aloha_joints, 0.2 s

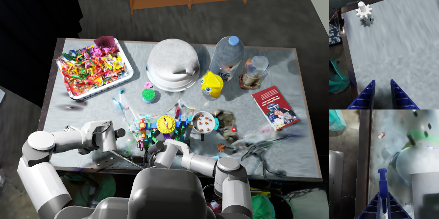R joints -56 -20 76 -74 -59 49 -118, 303 77 24, -1 44 -90, 100 8 3, 11. L joints -72 58 -95 -96 55 86 -54, 361 377 138, 10 62 -78, 96 -26 -8, 25. Camera 39 -12 1326, 40 0 -91, 5 -100 2
[-1.264, 1.012, -1.656, -1.683, 0.967, 1.492, -0.936, 0.24, -0.978, -0.341, 1.321, -1.299, -1.032, 0.863, -2.068, 0.11]

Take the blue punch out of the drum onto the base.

[-1.230, 1.000, -1.670, -1.566, 0.963, 1.475, -0.943, 0.25, -0.971, -0.331, 1.325, -1.280, -1.034, 0.853, -2.078, 0.00]
